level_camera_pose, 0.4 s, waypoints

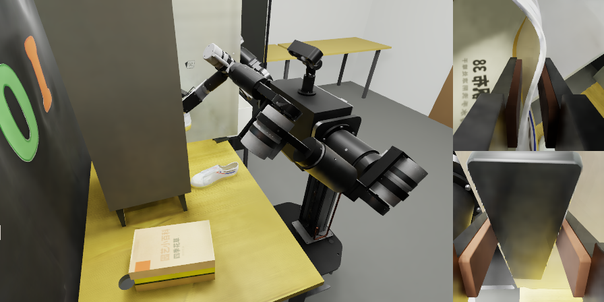R 16 334 1288, 27 57 -77, -94 0 -33, 30. L -199 461 945, -73 65 19, 26 1 97, 9. Camera 883, 0 56 83, 100 0 0
R504584572527557423406500467030 L450615486427565519526501597009

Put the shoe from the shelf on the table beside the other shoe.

R504584572527557423406500467025 L489612480436572526538501592000
